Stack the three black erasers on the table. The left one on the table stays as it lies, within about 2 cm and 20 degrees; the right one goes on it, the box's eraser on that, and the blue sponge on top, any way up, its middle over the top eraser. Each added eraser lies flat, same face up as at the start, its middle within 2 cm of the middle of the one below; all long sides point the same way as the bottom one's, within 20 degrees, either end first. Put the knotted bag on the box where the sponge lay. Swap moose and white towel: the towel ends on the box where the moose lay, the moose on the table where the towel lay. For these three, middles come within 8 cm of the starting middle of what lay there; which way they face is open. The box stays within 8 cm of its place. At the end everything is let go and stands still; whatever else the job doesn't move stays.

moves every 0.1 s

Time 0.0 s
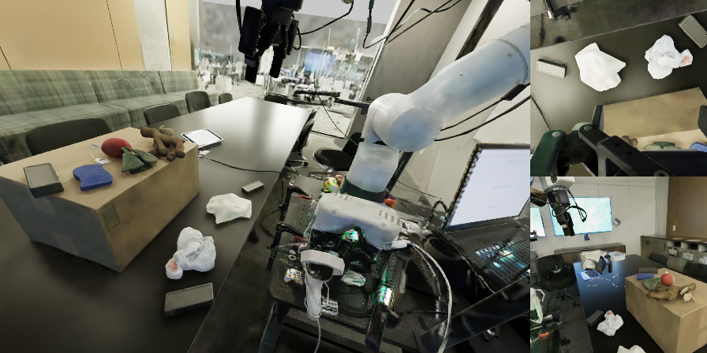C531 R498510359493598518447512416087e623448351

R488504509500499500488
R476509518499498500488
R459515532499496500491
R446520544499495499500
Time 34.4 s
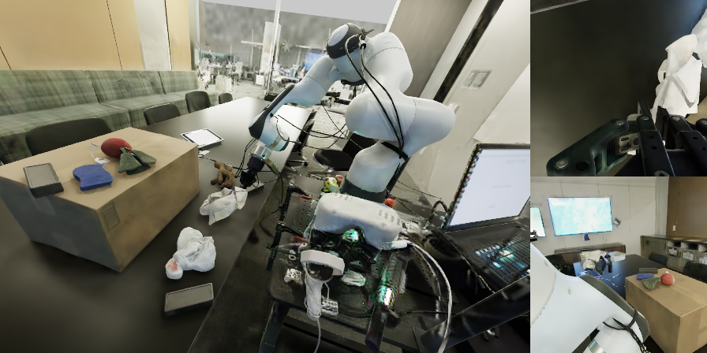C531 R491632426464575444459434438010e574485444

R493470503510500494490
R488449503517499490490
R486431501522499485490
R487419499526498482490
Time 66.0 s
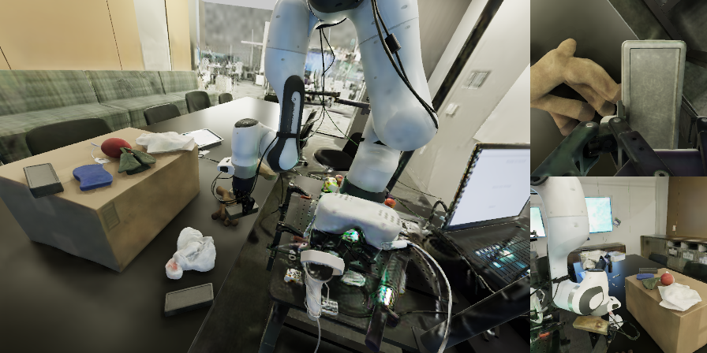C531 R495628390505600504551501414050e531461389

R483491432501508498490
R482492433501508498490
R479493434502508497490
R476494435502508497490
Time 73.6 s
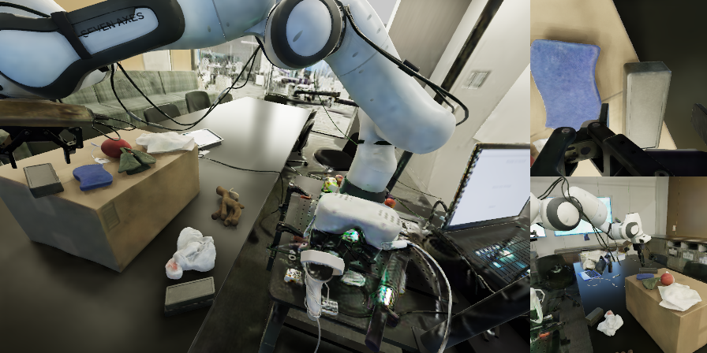C531 R376572351476597502434485426077e510488364

R498502500
hold
R499498500
R499498501
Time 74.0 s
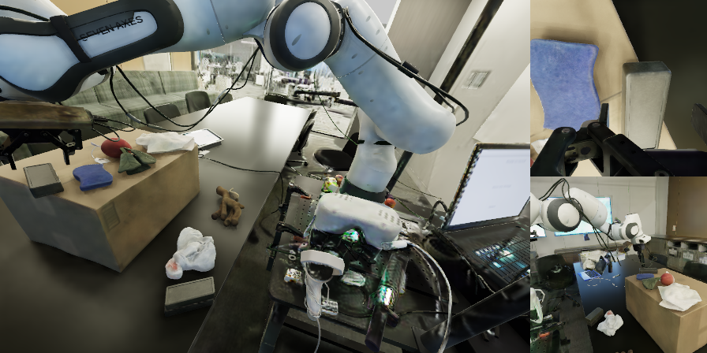C531 R376573351476597502434485426077e510488364

hold
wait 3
R501506497
R502513493
R499522492
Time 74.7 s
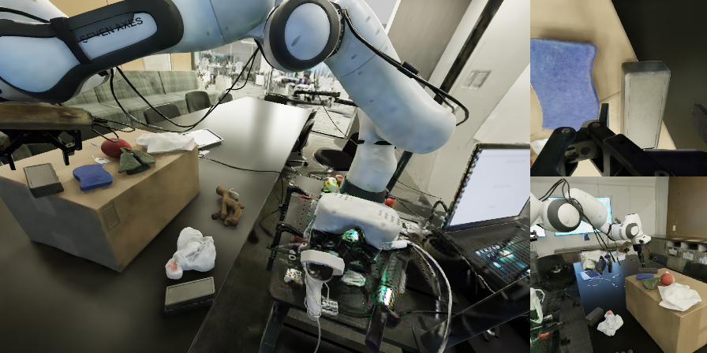C531 R375574350476597502434485426077e509489364

R497530492
R494535495
R491535498
R489531499
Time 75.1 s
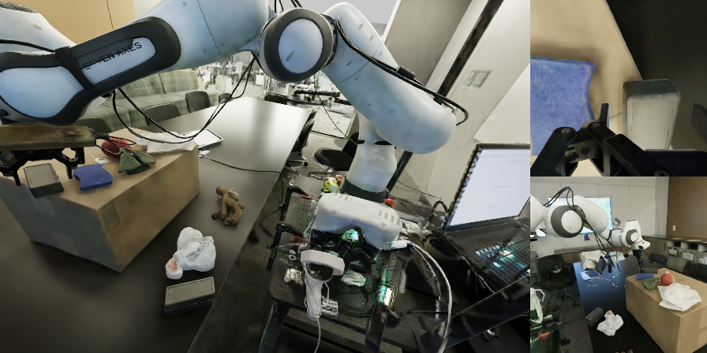C531 R375583349477597502434485426077e508494363

R488526500
R490516500
R492508500
R496500500
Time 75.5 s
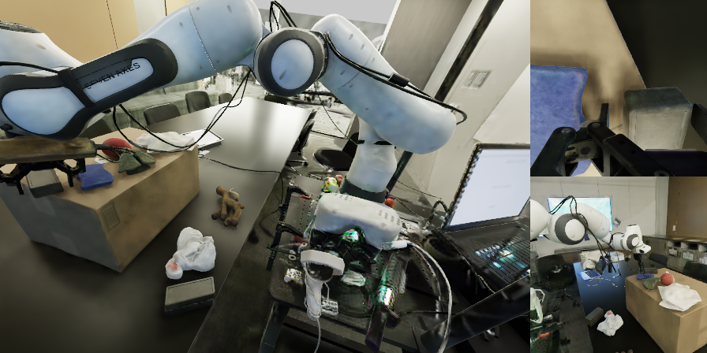C531 R374589349476597501434485426077e506500363

R500494500
R501494500501501501460
R502495500501501500460
R503496501501501500460
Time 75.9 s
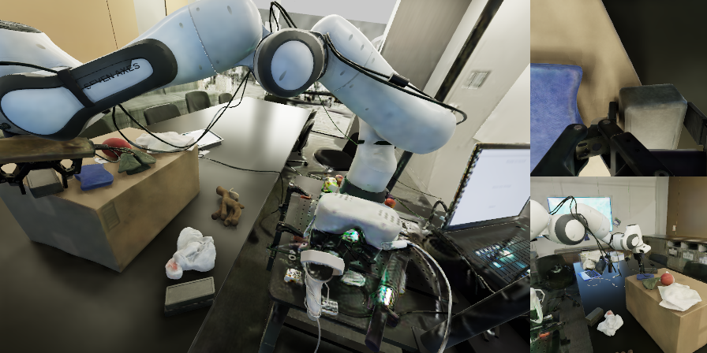C531 R373588349475597501434484427059e506500363

R504496501501500499460
R504497501501500499460
R504497501501500499460
R504497501501500499460
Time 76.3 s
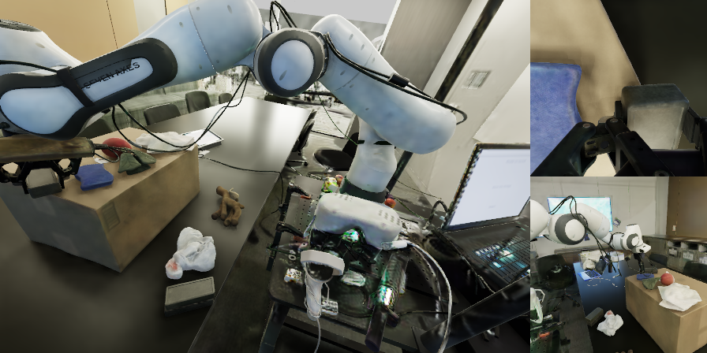C531 R373588348475597501434484427054e506500363

R504498501
R504499502
R504500502
R504500502
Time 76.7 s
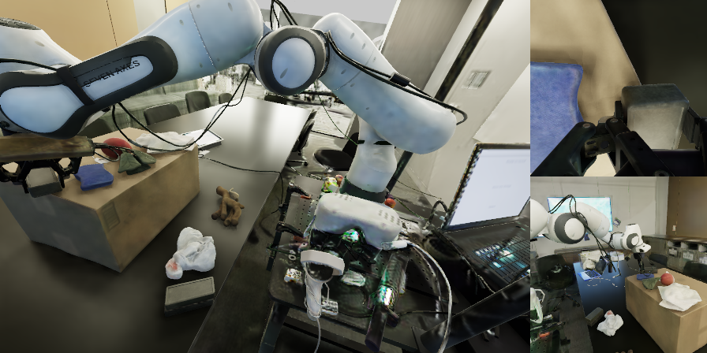C531 R373587349475597502434484427054e507499363

R503487501
R503473501
R514458496501496499490
R526447492501492498490
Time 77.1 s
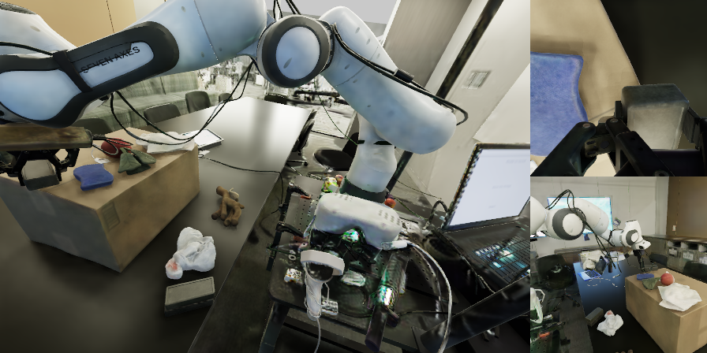C531 R373580348474597502434484426054e508493363

R541444487501487497490
R553443484501484496490
R564449482500483496490
R570455482500482496490
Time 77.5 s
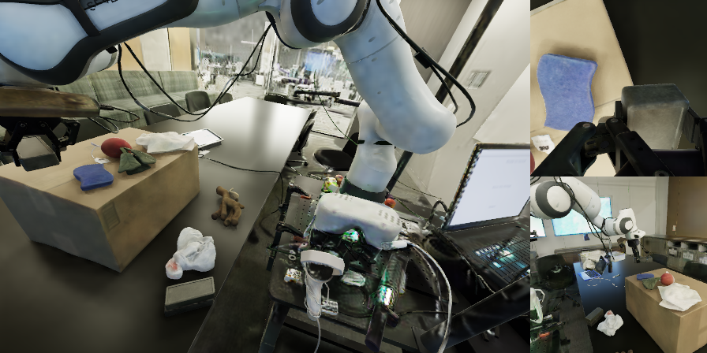C531 R385563344476597500443486419054e517475363

R577469482500481497490
R579480482499481498490
R579497482499481500490
R577508482498482501490
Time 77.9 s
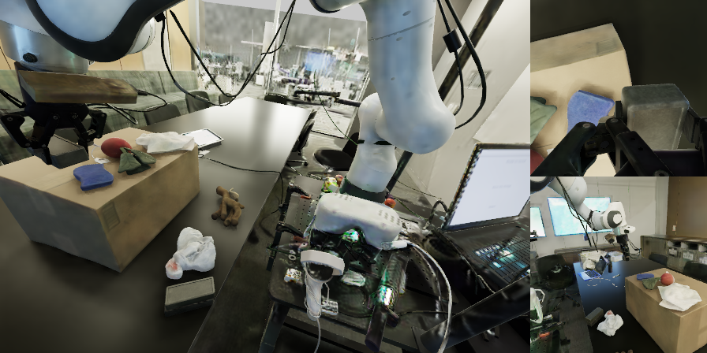C531 R407558338481598498456490411054e531458364

R573521483497482502490
R568528484497482502490
R561535485497482502490
R555538485496482502490
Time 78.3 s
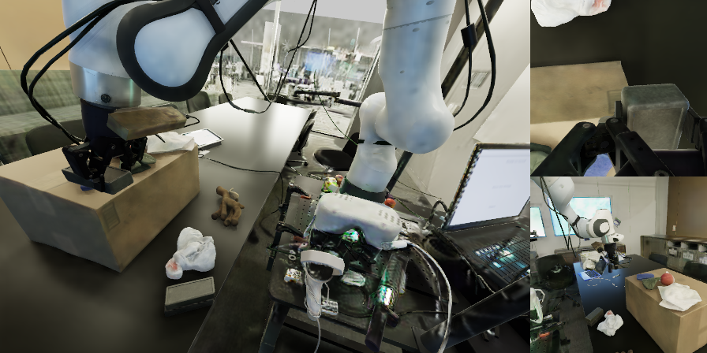C531 R429569335483598496471491405054e541450365

R549541485496482503490
R544542485496483504490
R540542485496483504490
R538542484496483504490
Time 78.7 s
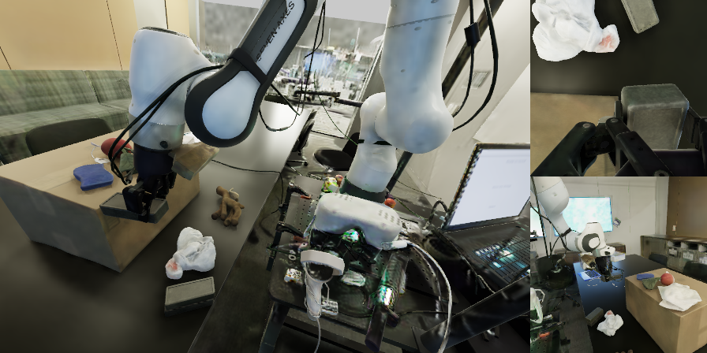C531 R447585332485599492486490401054e543448365

R536542484496483504490
R534544483495483504490
R532546482495483504490
R531548481495483504490
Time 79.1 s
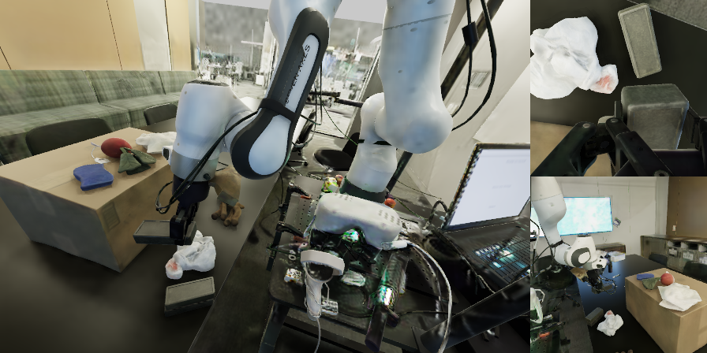C531 R464600330486598489501489401054e540450365

R528550480496483505490
R525552480496482505490
R517558480496482505490
R508563482496483505490
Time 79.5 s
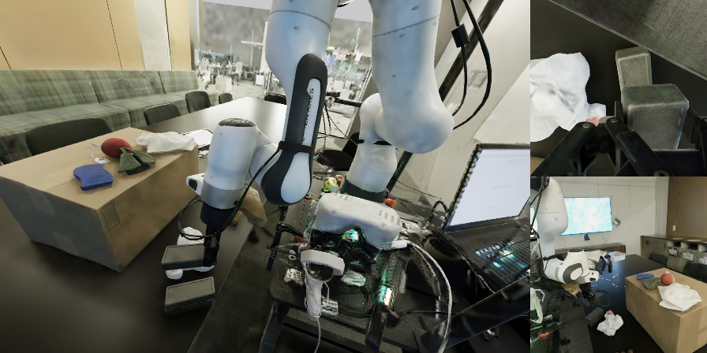C531 R478615328488598485517487402054e532457364

R495560485496486505490
R486556486497488505490
R478549487497491505490
R473543486498494506490
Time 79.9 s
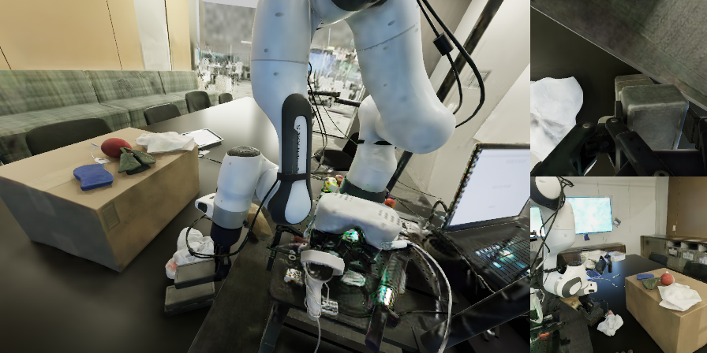C531 R483629327489598482525485404054e522468362

R472530486498496506490
R473520486498496505490
R474511487498497505490
R474506488498497505490
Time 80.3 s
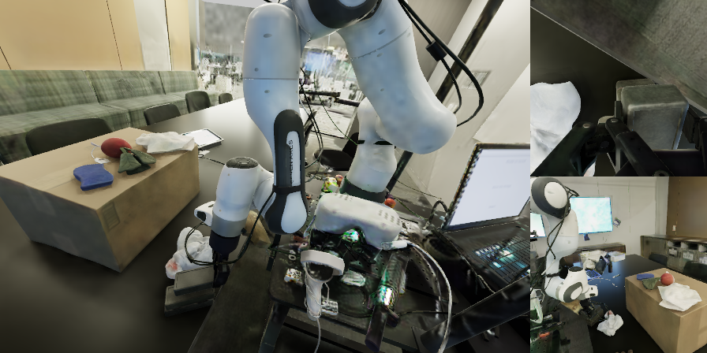C531 R483635327489598482526485405054e518473361

R475504489498497505490
R476505489498497505490
R479505490498498504490
R484505492498499503490
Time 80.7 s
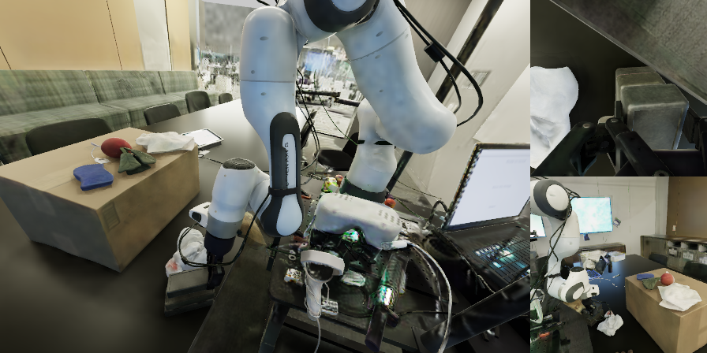C531 R478635325486597481529485405053e517475361

R490503494
R495501497
R499499498
R501497500
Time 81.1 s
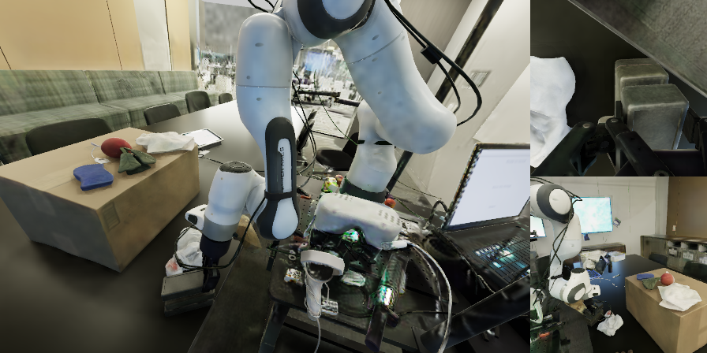C531 R476637324485597480529485406053e516477360

R502497500
R502497500
R502497500
R502497500
R502497501
R502497501
R502497502
R502497502
R502497502
R501498502
R501498501
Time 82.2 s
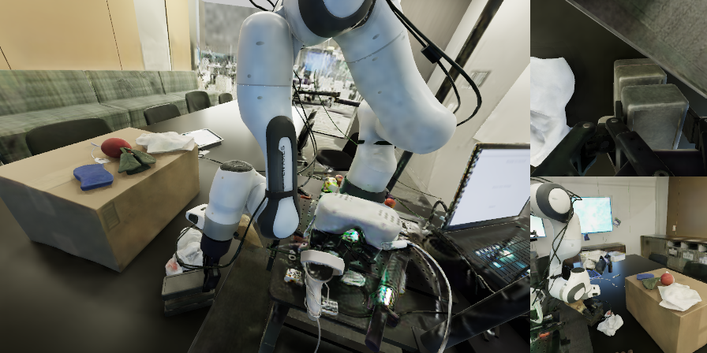C531 R476636324485597480529485406053e516476361

hold
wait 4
R500509500
R499517500
R499516500
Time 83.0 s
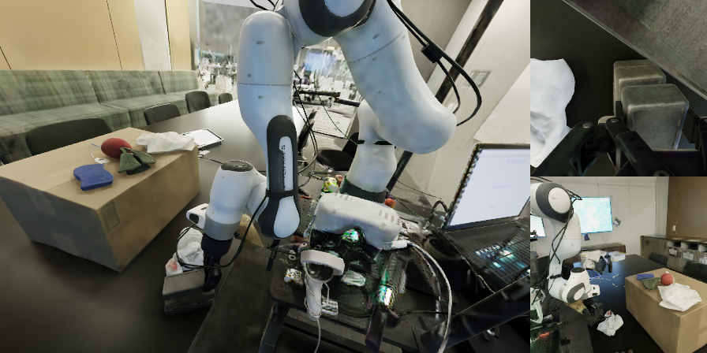C531 R477636324485597480529484406053e516476361

R498515500
R496512500501500500522
R494509499501500501522
R496494503501500501534
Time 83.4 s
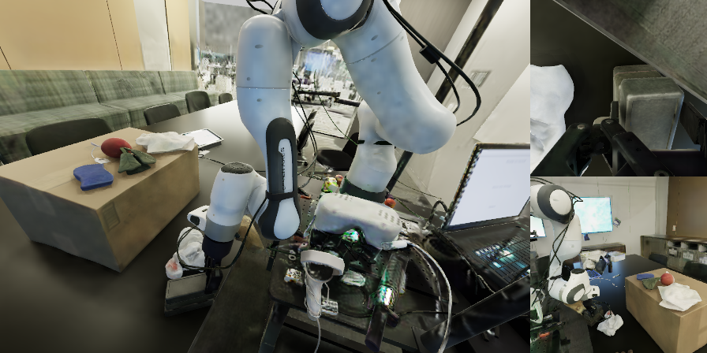C531 R477637324486597480529484406065e516477361

R499479506501501500527
R497458512501505498518
R496439519502509496509
R486431525502513494500
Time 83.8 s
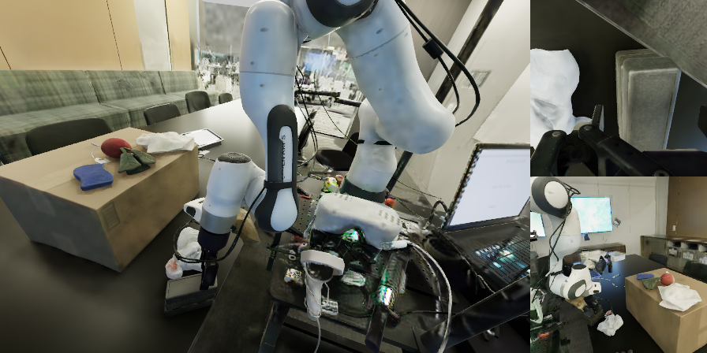C531 R473629326485597480524484404087e519471364

R476429529503514493500
R466436530503515493500
R459445529503516492500
R453452526503517492500
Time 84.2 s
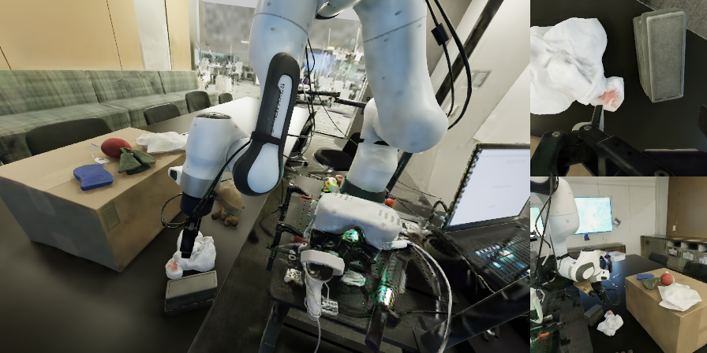C531 R461611335487598484510486402087e529459372

R449456521502517492500
R447458518502516493500
R446459517501516493500
R446459517501517493500
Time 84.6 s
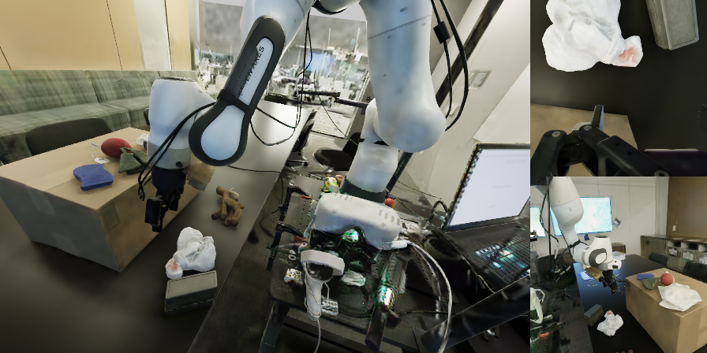C531 R445599343489599489494488401087e532456374

R445459519501517493500
R444460520502517493500
R443461520502517493500
R441464518502517493500
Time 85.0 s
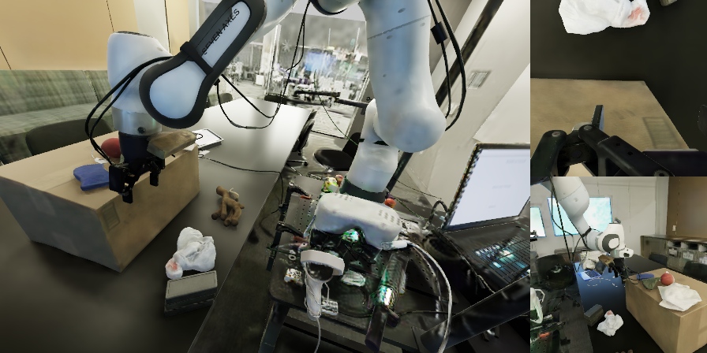C531 R428585351492599493478491403087e531457374

R440467516501517493500
R438469514501517493500
R437470514502517494500
R436470514502516494500
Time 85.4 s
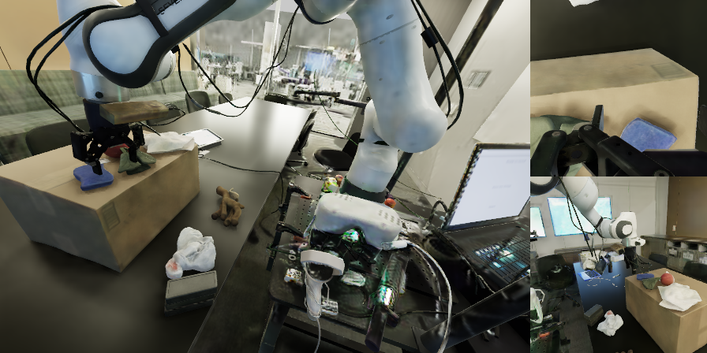C531 R411572359495600496463494407087e525463375

R435471514502516494500
R435486514503516494500
R437501514503516495500
R451513508503512496500
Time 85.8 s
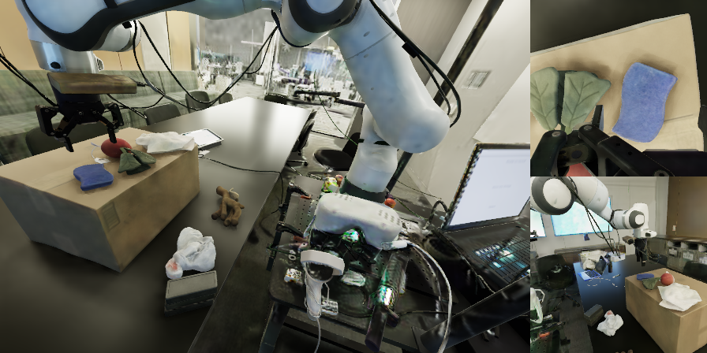C531 R396565365500600498449498414087e516476374

R464530502503509498500
R477539498503508498500
R488532497503506498500
R494520496503504498500
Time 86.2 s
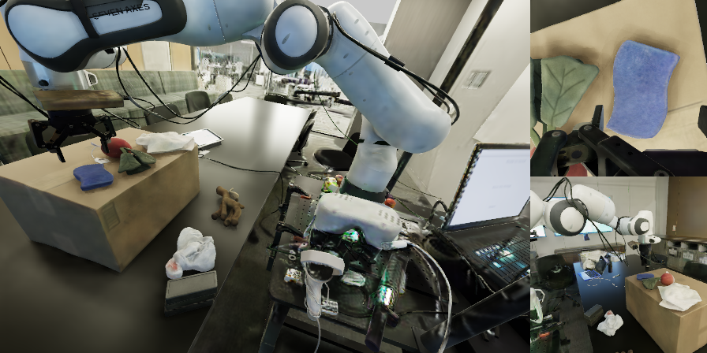C531 R389575366500600498443498418087e509490372

R497508497503502499500
R500501498502501499500
R502499498502501498500
R503501498502501498500
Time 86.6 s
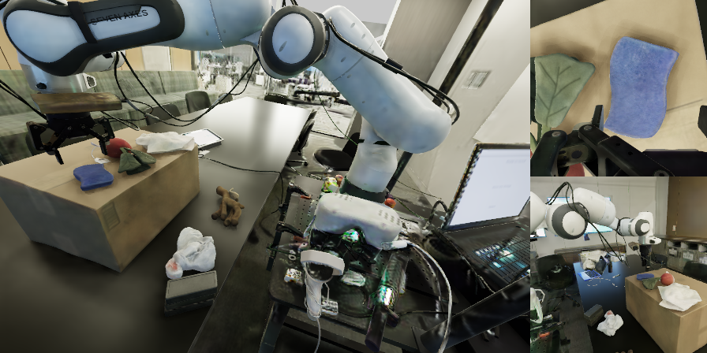C531 R388575366500600498443499418087e508493372

R503502498502501498500
R501503498
R501503499
R500502500
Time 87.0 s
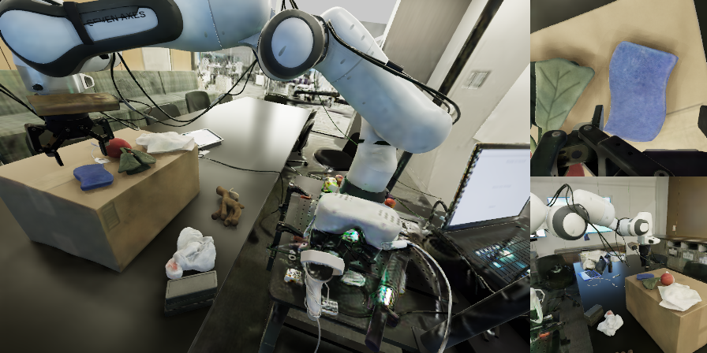C531 R388576365501600500442501419087e508494371

hold
hold
hold
hold
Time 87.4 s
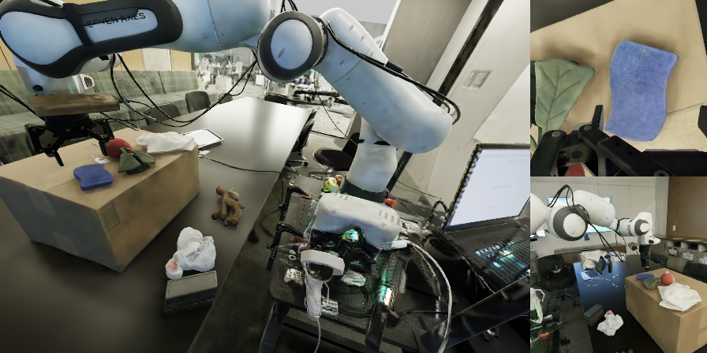C531 R388576365501600500442501419087e507495371

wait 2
R500512501
R499524502
R499535502
R497541502
R494538501
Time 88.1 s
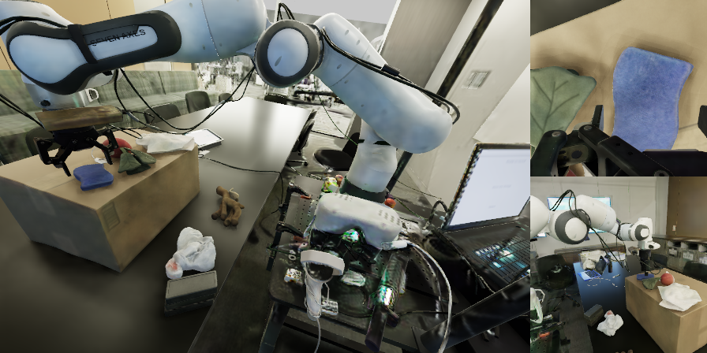C531 R390584365504600500442503419087e506498371

R493532501500499503500
R493519501500499503500
R492509501500499504500
R494499500500499504500
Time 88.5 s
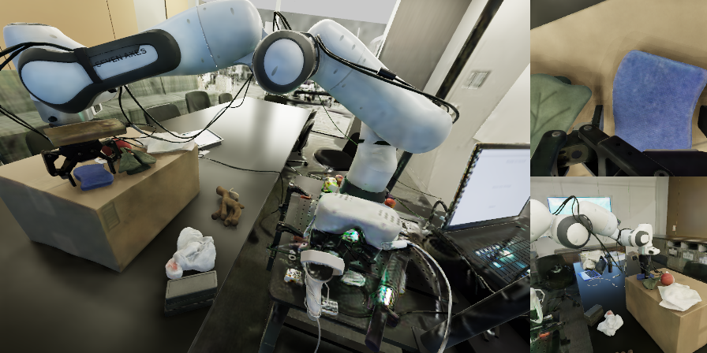C531 R390591366504600501442503419087e506501371

R496494500499499503500
R497494500499499503460
R498495500500499502460
R498495500499499502460
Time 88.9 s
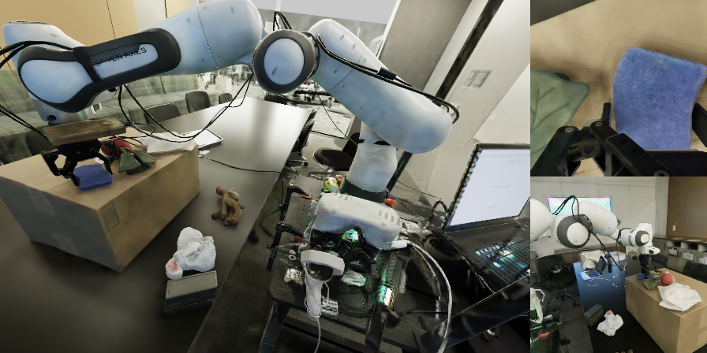C531 R389590366503600501442502419069e506501371

R499496500499499502460
R500498500499499502460
R500499500499499502460
R501499500500499501460
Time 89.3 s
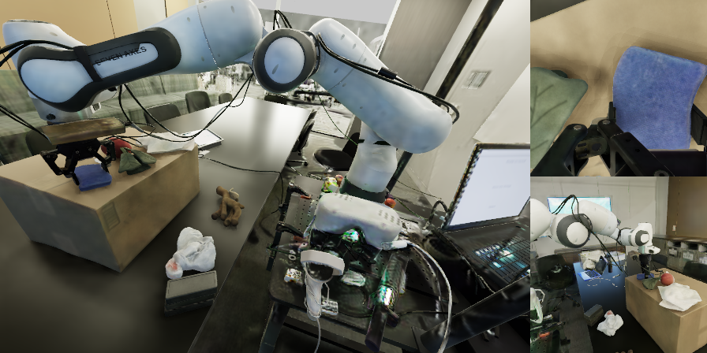C531 R388590366502600500442501418064e506500371

R502498501
R502498501
hold
hold
